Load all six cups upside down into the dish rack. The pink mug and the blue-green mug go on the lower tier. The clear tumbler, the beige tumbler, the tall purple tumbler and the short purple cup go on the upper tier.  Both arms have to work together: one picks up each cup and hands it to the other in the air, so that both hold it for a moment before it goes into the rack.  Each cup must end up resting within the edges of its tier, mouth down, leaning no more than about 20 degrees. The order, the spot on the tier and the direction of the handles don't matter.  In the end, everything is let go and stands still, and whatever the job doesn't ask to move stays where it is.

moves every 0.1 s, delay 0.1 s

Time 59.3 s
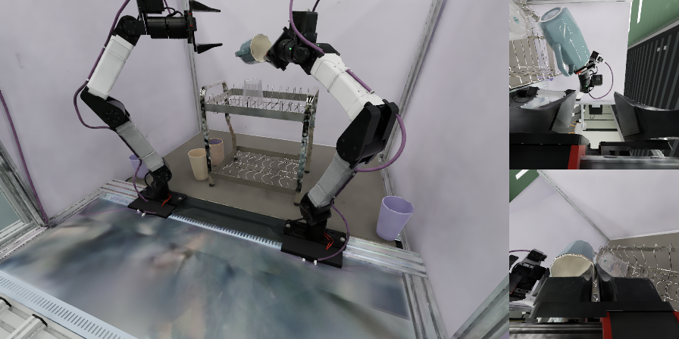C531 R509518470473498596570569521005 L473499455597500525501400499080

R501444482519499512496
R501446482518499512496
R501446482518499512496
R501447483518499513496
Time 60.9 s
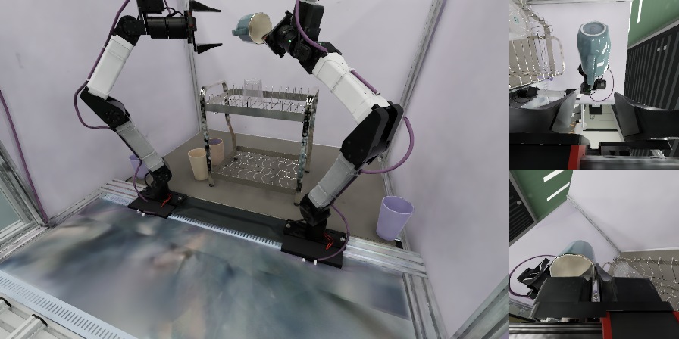C531 R508502465474477594562570534005 L473499455597500525501400499080

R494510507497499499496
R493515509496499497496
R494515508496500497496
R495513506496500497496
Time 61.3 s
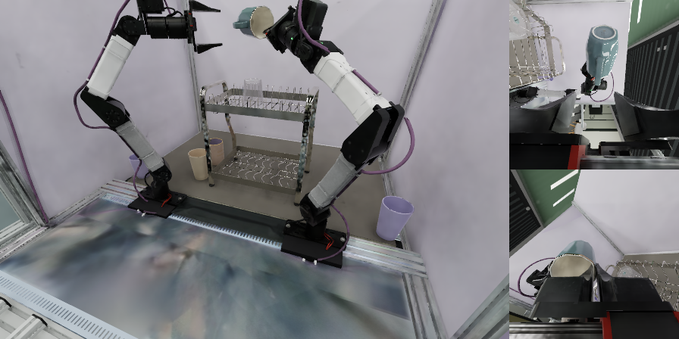C531 R508500464475474593560571536005 L473499455597500525501400499080

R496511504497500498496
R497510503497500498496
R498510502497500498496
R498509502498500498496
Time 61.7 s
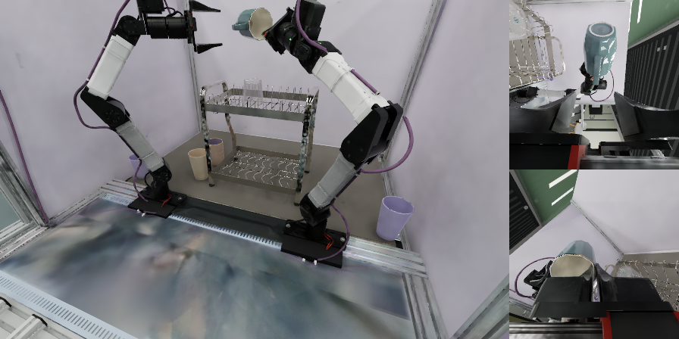C531 R508501465475475593561571535005 L473499455597500525501400499080

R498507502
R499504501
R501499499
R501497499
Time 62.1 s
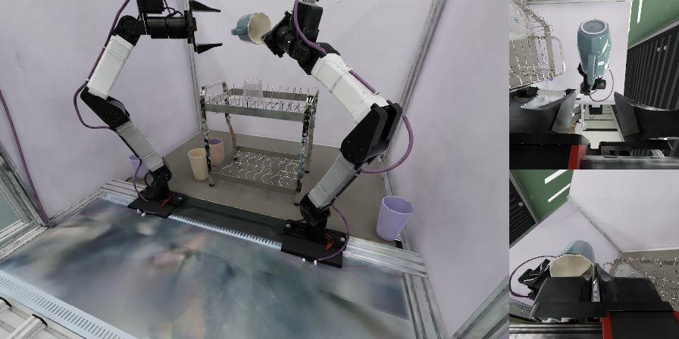C531 R507504466474478594562571534005 L473499455597500525501400499080

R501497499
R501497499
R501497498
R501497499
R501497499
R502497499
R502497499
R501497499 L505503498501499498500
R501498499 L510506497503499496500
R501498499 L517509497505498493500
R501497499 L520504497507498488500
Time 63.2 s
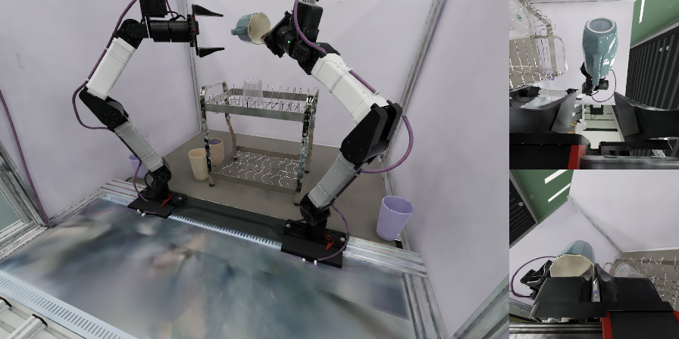C531 R507504466474478594562571534005 L476503454597502524502400499080

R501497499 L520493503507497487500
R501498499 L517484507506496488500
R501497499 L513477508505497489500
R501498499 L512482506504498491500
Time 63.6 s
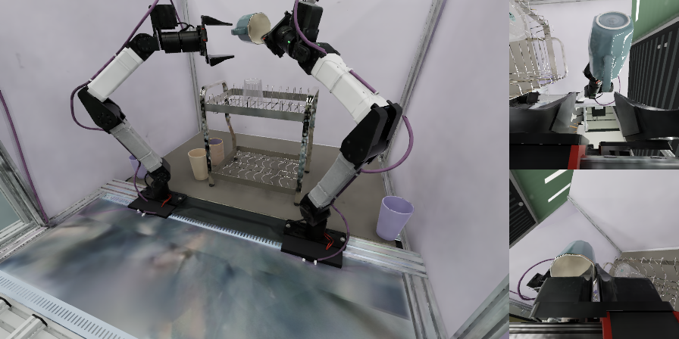C531 R507504466474478594562571534005 L482506454597496526497400495080

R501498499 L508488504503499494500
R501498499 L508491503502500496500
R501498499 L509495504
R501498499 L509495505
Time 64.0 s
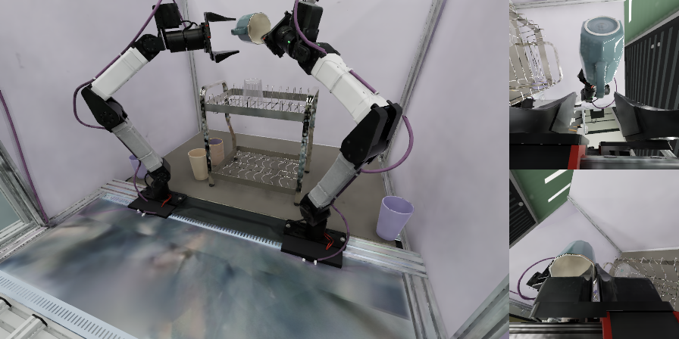C531 R507504466474478594562571534005 L485504455596491526493401493080

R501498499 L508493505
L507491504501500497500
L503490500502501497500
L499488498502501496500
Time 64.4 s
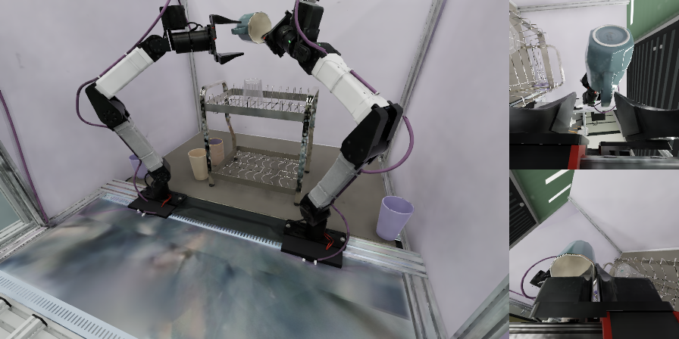C531 R507504465474477594562571534005 L489505458596493528495400494080

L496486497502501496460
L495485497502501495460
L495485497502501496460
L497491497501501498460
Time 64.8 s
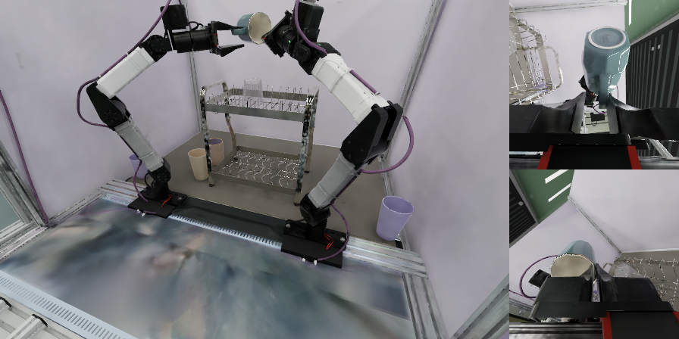C531 R507504466474477594563570534005 L489504458596491528492401493040

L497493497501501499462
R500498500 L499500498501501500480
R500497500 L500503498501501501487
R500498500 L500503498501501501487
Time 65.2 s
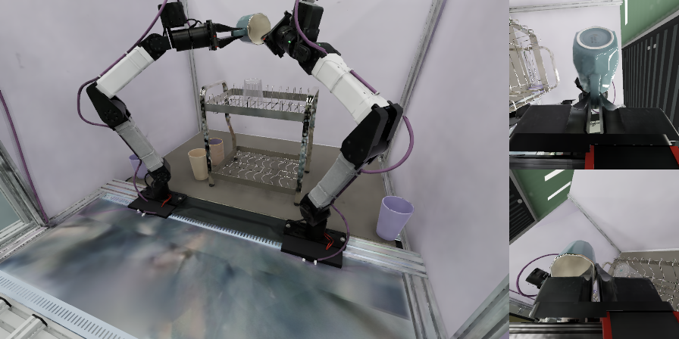C531 R507504465473478594564569535005 L489501458595488528490401493014

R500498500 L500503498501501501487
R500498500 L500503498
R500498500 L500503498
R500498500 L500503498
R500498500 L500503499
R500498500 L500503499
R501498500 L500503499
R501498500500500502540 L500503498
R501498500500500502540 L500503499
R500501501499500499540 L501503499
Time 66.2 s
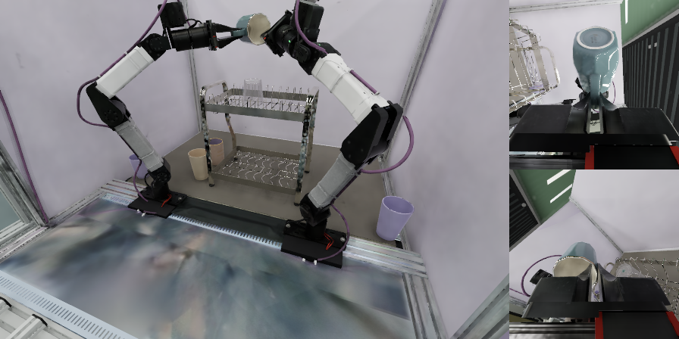C531 R507503465473477594561571535011 L488501458596488527490401492014

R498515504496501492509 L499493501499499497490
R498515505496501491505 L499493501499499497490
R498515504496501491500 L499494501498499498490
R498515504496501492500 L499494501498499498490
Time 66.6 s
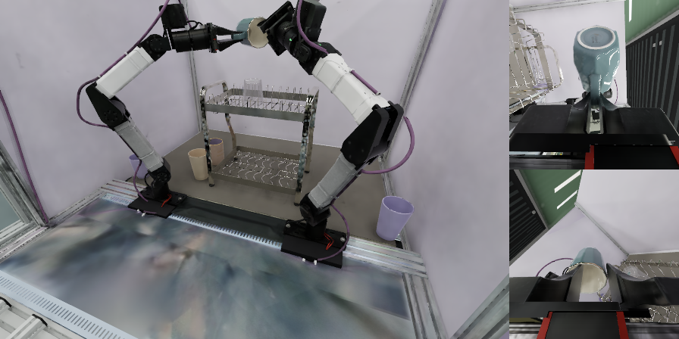C531 R507500464474472592556574538051 L489504457596491526493401491014

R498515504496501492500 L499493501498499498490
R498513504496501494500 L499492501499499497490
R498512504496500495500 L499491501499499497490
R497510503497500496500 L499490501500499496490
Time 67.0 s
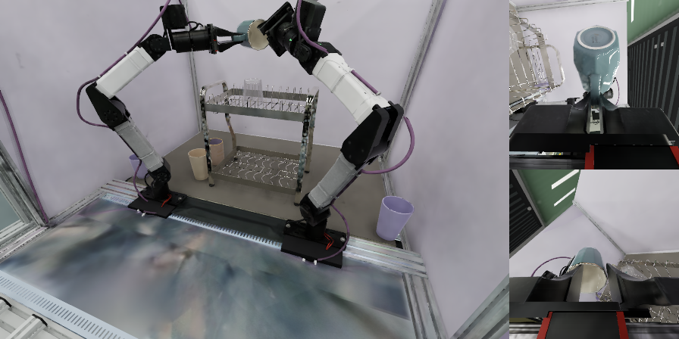C531 R507501464474474593559572537051 L489505458596493526494400492014

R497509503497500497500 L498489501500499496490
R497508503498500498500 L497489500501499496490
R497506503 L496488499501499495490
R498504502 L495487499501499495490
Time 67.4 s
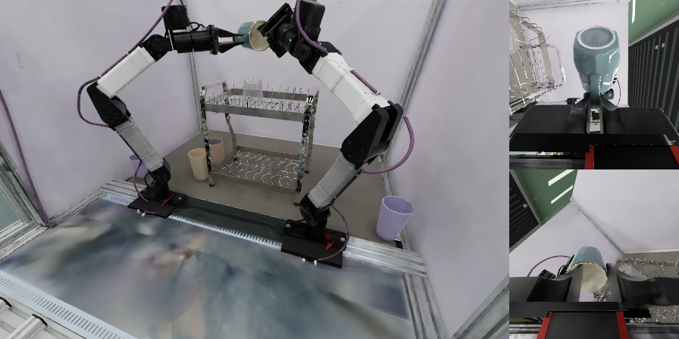C531 R507502465474476593561571536051 L490505458596494526495400493014

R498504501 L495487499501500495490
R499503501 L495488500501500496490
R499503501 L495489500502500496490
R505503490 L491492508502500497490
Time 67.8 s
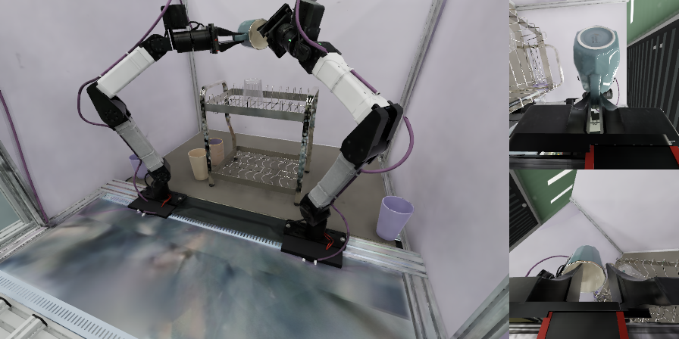C531 R507502465474476593561571535051 L489504458596492527493400493014

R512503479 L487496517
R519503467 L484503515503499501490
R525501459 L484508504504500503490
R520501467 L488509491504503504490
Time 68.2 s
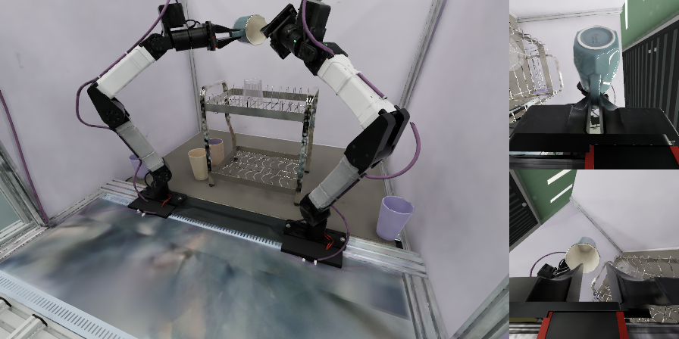C531 R511502459473476593561571536051 L486502464594488532491401491014

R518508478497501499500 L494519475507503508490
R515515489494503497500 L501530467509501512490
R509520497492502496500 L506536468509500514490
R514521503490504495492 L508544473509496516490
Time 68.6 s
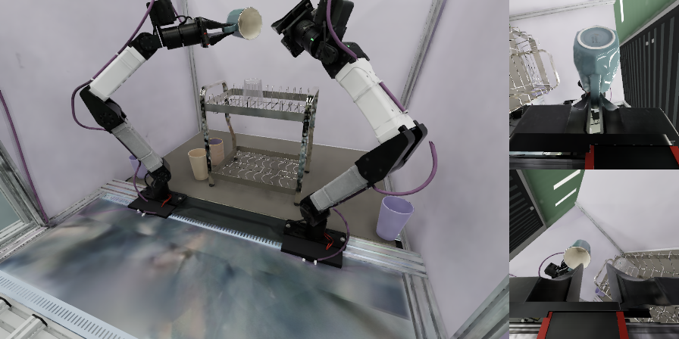C531 R517501449473474593560571537051 L482499454596484525488402485014

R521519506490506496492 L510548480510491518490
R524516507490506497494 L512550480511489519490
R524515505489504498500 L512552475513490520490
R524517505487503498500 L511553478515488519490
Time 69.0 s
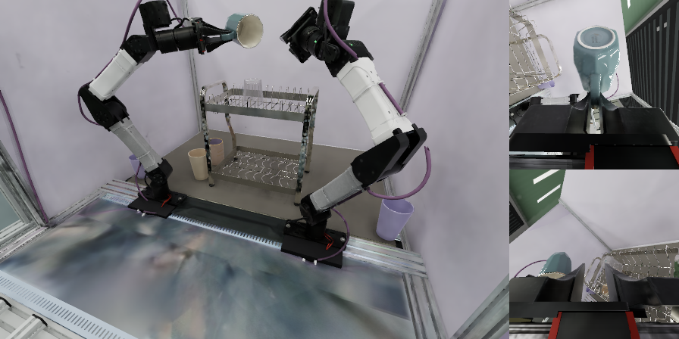C531 R525507452482485597568570524043 L482503440597488521493403477014

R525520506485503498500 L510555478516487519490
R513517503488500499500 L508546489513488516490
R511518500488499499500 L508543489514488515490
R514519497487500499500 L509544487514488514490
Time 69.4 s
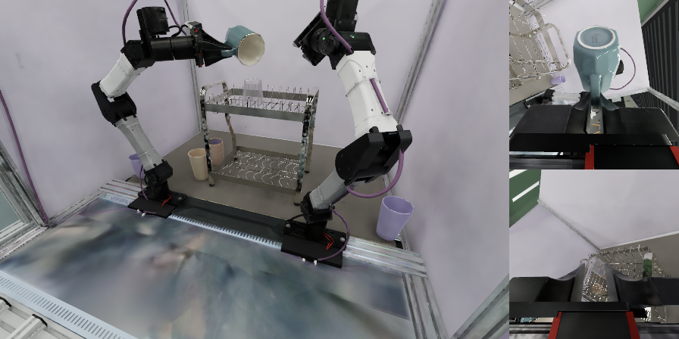C531 R535512454490497599572569509043 L482512430597495524503405468014

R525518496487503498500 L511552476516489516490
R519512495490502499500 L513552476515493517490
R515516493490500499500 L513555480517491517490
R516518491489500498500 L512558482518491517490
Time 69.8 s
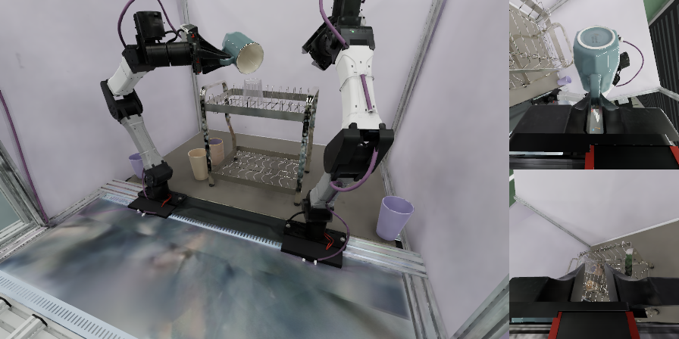C531 R543517454497510599573568495043 L482517423596498529510408462014

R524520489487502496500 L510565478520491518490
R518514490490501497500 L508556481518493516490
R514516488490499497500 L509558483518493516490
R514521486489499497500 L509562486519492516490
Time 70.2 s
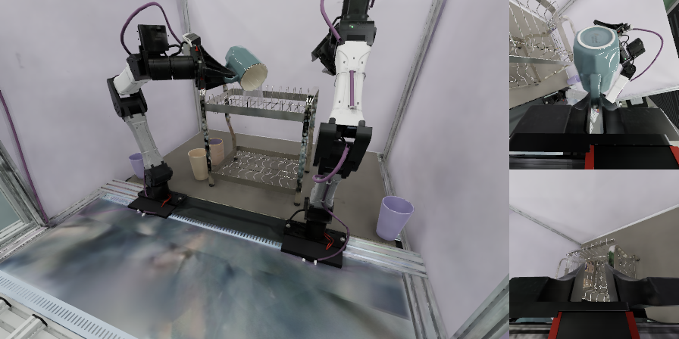C531 R551523452504522598574565483043 L485526416594503534519413455014

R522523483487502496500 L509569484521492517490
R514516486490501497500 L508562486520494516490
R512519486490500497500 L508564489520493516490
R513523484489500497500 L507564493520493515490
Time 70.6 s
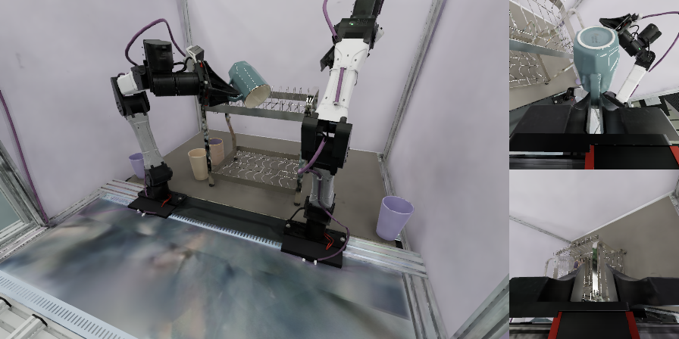C531 R559530449510534594574560470043 L487537410592506538527418449014

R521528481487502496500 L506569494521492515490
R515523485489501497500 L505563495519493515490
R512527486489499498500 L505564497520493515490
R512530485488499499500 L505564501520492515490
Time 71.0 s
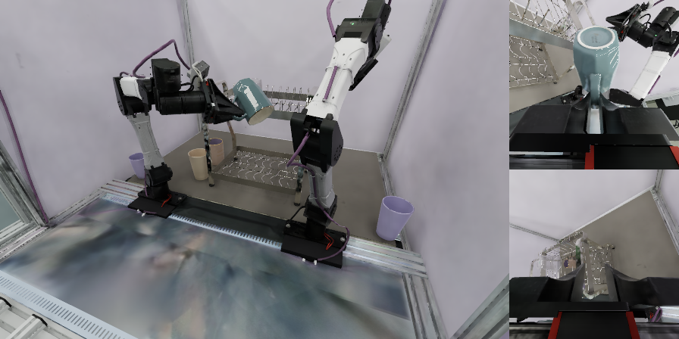C531 R566537444517544588574553460043 L490548406590509543534425443014

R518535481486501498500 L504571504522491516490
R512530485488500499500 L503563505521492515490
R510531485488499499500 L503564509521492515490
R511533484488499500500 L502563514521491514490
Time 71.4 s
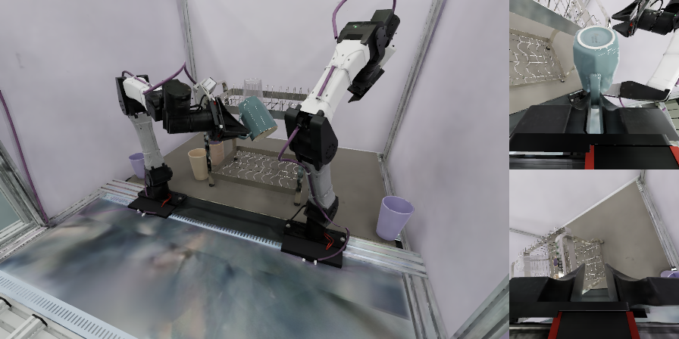C531 R571545439521554581573546450043 L493561403588511546541433438014

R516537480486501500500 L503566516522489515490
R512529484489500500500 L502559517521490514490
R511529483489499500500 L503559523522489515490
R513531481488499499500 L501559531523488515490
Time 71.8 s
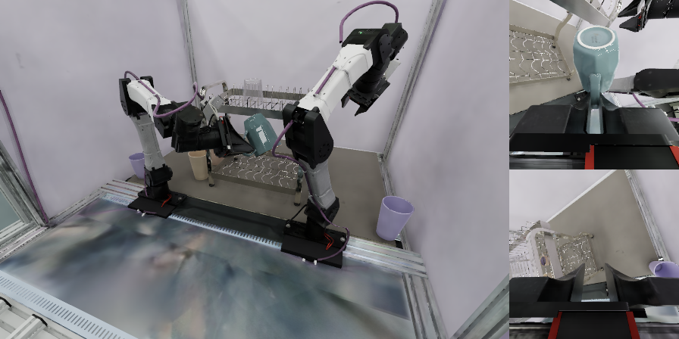C531 R577555433524564573572539443043 L496573401586513550547440435014

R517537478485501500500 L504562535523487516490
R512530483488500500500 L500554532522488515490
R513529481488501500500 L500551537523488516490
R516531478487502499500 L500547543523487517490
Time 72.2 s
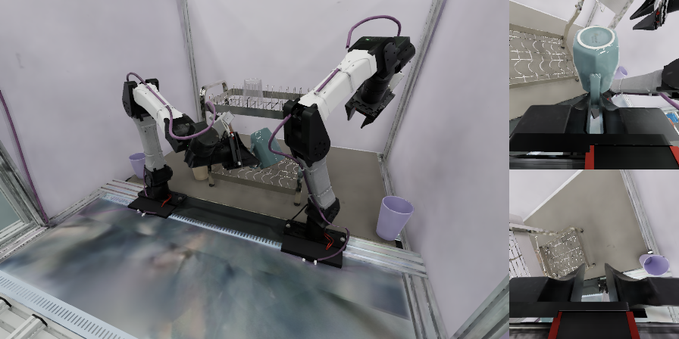C531 R581563428524572565571532437043 L501585405581515556555449434014

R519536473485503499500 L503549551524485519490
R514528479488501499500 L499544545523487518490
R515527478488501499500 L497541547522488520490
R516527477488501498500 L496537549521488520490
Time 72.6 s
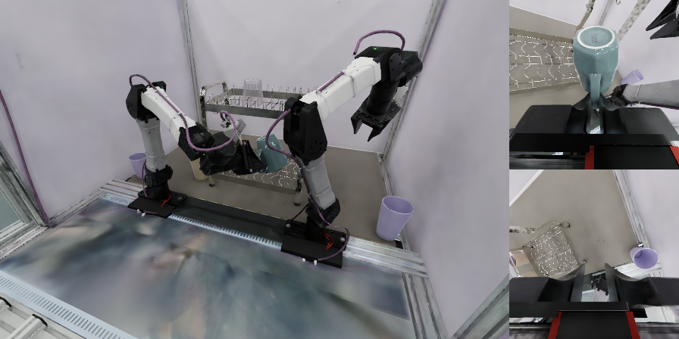C531 R586572422526579555569524432043 L506593413575516564564458436014

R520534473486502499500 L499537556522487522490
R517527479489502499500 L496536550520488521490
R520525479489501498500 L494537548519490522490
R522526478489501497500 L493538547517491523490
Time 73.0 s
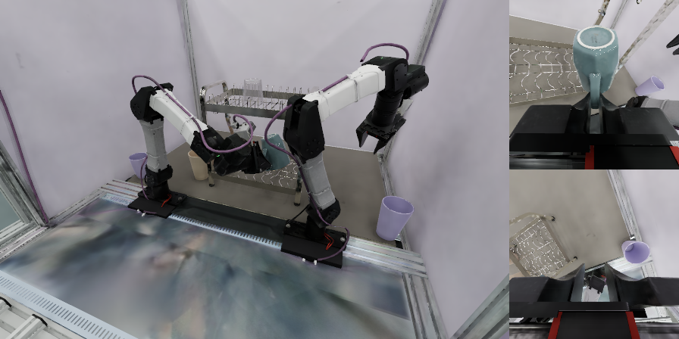C531 R590581415526585545568517428043 L510597424567515573573467440014

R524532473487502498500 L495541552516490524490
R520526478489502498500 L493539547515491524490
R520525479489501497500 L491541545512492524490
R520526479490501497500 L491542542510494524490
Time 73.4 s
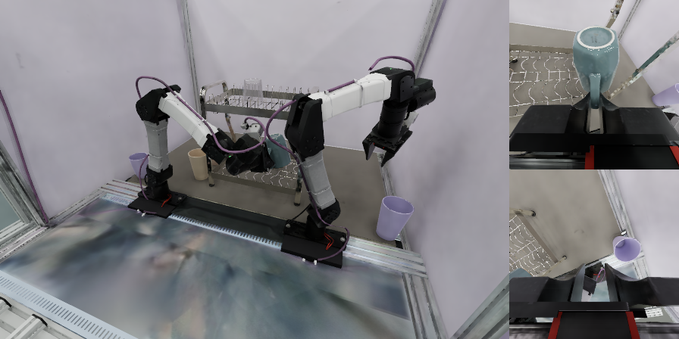C531 R595589408527590535566509426043 L514602435559516579580476445014

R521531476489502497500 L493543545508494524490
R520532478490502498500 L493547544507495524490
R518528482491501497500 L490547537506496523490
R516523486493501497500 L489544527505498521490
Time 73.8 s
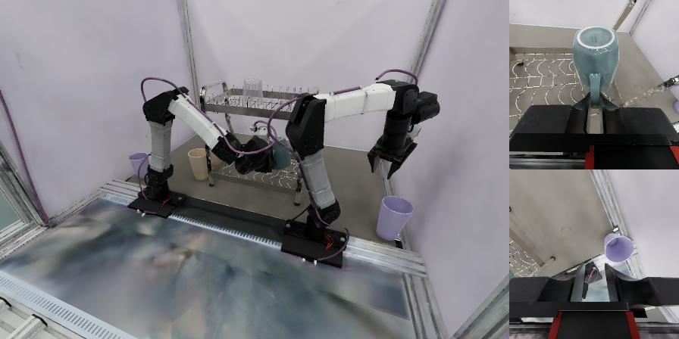C531 R599597402527593526565502424043 L517609446554521582584485448014

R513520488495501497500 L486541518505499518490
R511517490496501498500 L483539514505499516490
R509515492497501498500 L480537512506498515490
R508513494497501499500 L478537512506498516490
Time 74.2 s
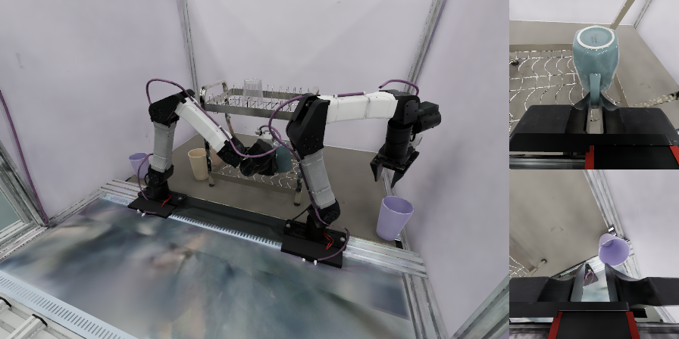C531 R602603400528593522565498424043 L520615448554524581584487448014

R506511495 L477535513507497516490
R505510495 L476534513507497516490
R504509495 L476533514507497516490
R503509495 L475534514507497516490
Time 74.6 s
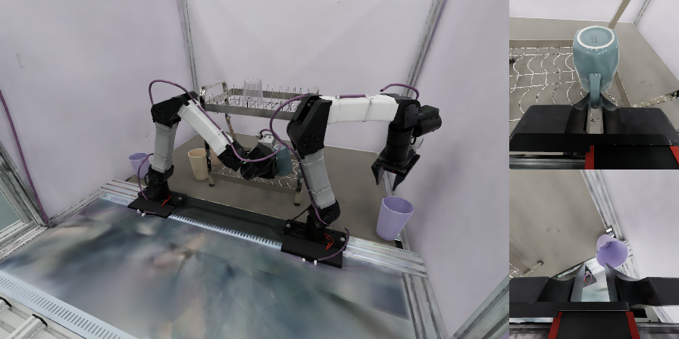C531 R603605399529593521566496425043 L520618448554524580584487447014

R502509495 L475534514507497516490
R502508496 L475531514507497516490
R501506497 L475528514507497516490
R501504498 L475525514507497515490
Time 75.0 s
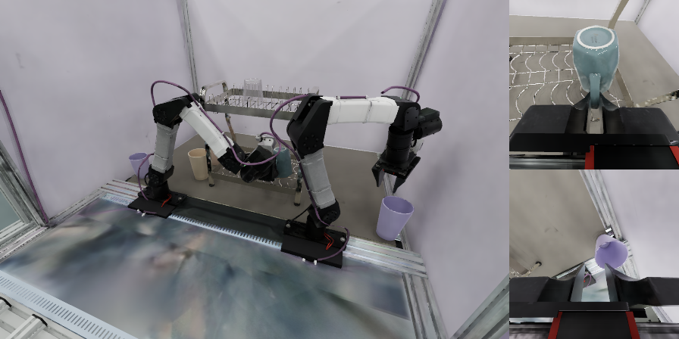C531 R603606398529593520565496424043 L520620448555524580584487447014

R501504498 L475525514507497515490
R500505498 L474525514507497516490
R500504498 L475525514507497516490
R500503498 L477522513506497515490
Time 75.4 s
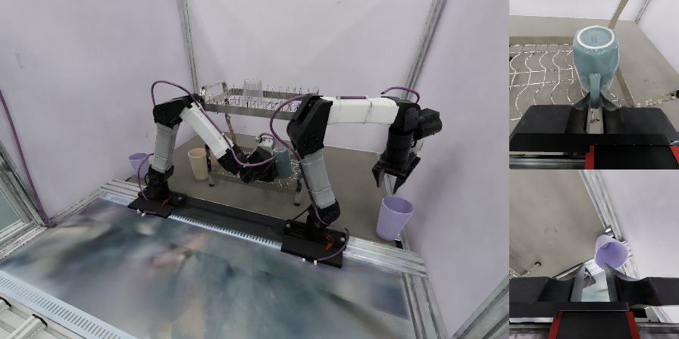C531 R603607398529593520565496424043 L519622448554524580584488447014

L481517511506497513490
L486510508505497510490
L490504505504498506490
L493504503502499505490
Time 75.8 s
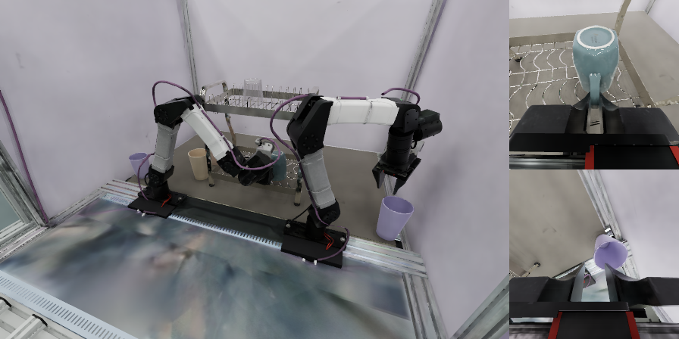C531 R604608398530594520565495424043 L516626450551526582585497448014

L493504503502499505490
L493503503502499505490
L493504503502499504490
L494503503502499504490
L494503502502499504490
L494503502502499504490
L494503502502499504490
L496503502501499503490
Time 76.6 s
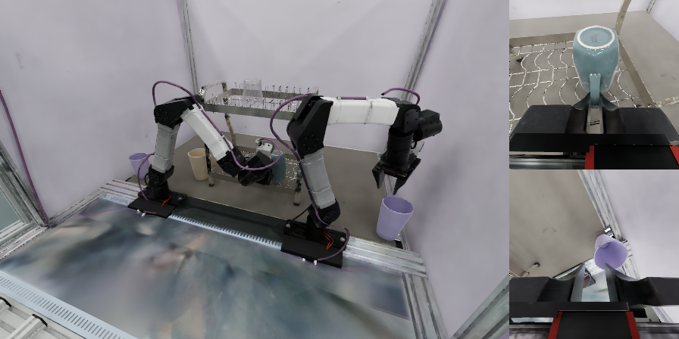C531 R604608398529594520565495424043 L515626451550525582586498448014

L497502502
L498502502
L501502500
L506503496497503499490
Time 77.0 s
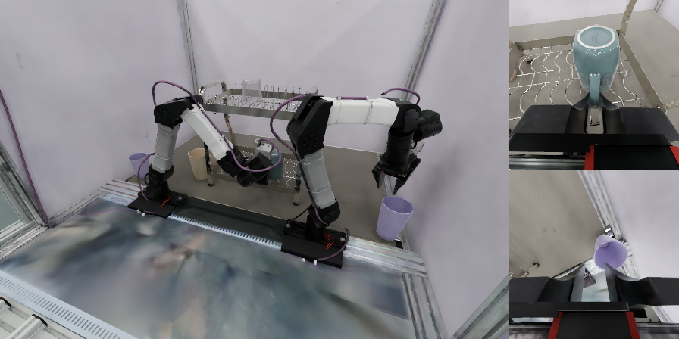C531 R604608398529594520565495424043 L513626452547524585587503451014

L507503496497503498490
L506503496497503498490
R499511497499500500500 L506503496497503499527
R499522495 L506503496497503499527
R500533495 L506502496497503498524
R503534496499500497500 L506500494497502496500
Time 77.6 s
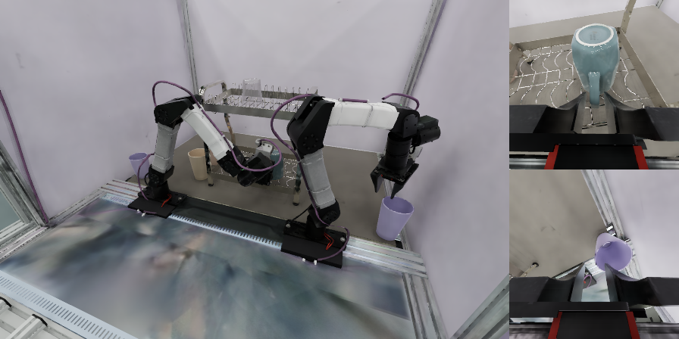C531 R602613397526595519564498423043 L513627453547525585587505450039

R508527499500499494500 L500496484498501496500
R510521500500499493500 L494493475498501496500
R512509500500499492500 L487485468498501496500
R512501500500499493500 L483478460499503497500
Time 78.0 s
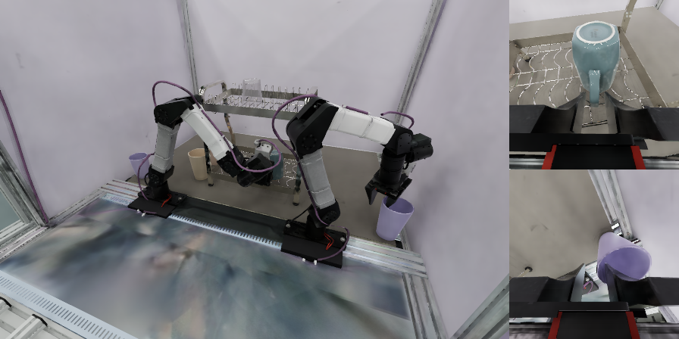C531 R601624396524595518564498423043 L512627451547525585587502451040

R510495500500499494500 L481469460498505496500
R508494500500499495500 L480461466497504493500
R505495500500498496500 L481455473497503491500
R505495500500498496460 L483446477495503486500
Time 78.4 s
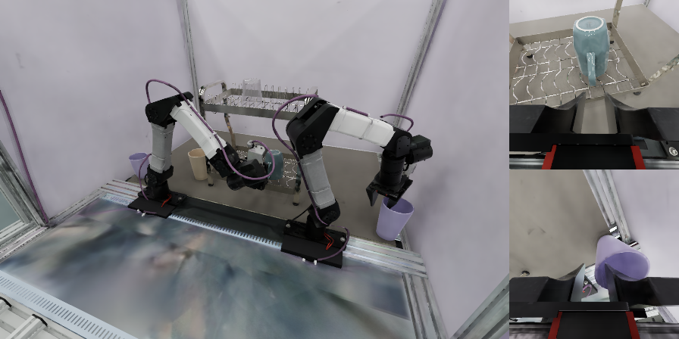C531 R602625396527595518563497423043 L506622440552527581584502445040

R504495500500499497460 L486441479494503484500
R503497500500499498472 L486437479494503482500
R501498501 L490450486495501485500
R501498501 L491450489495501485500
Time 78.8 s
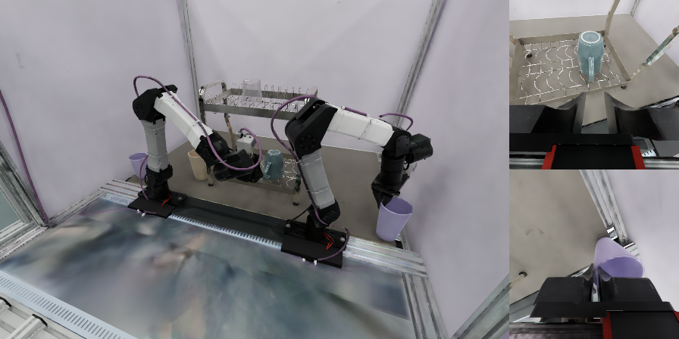C531 R603624396529594517564495423005 L501611433559527576580491441040

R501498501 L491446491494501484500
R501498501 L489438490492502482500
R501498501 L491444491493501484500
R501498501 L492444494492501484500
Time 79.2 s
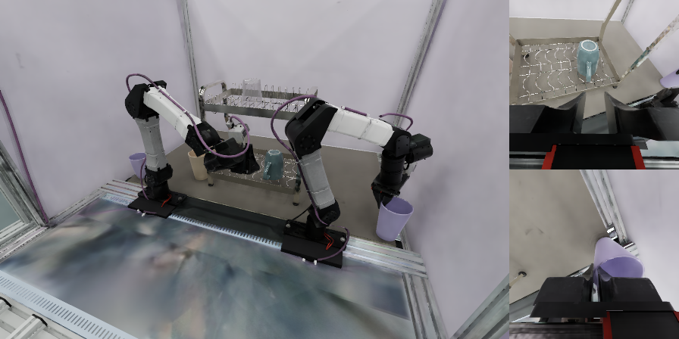C531 R603624396529594517564494423005 L498601430564526572577480439040

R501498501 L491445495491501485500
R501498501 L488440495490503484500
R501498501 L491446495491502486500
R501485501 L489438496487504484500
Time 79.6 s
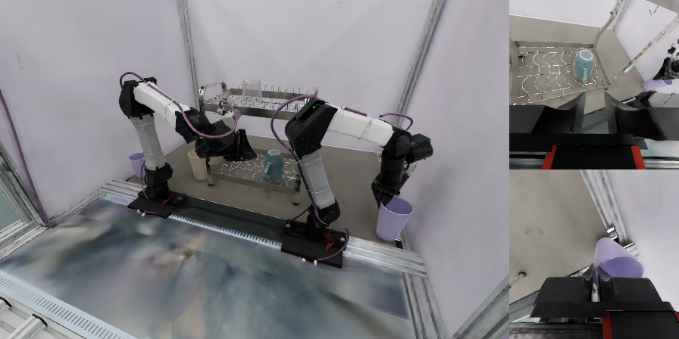C531 R603624396529594517564494423005 L495589429568524569573468439040

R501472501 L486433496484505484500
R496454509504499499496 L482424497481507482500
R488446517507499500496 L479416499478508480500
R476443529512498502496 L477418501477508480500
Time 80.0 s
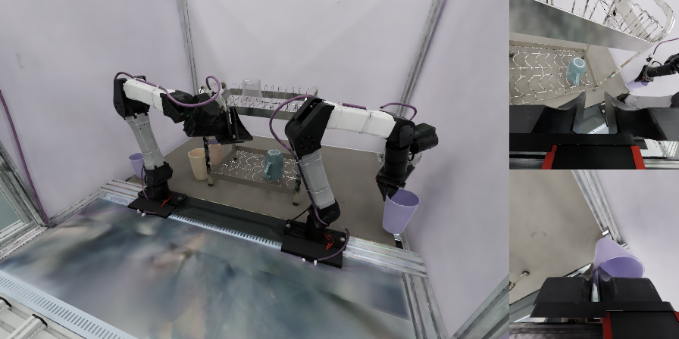C531 R606614396534592519564492424005 L492572429575523562564451441040

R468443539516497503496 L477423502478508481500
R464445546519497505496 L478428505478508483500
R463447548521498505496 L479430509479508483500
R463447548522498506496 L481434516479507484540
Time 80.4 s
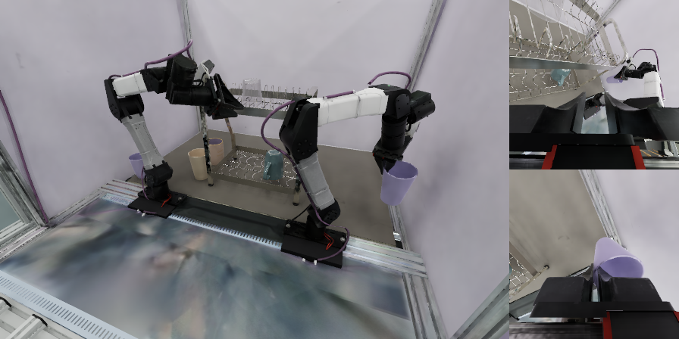C531 R601594407538586533568498427005 L486550430583521552549429449040

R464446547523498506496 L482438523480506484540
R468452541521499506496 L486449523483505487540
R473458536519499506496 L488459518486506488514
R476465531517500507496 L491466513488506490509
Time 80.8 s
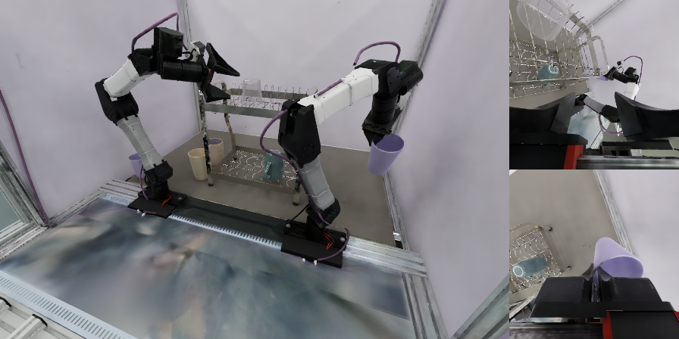C531 R593576420538577552572511432005 L482534438587518547538416462087

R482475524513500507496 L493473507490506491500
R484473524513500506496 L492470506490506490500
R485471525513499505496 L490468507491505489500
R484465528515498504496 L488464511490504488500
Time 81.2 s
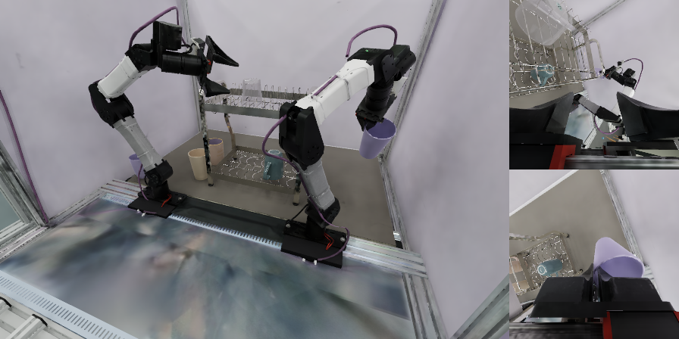C531 R588567427536570562573520435005 L482531443588518543534412467091

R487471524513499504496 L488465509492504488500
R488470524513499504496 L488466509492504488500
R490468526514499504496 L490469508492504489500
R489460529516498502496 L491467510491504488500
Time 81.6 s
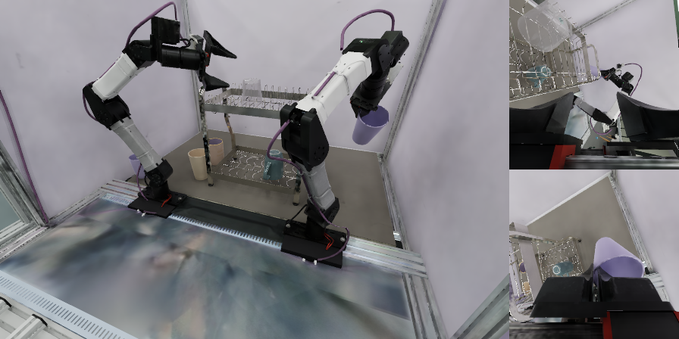C531 R583557433534563570575528440005 L480527448589517542530409472091

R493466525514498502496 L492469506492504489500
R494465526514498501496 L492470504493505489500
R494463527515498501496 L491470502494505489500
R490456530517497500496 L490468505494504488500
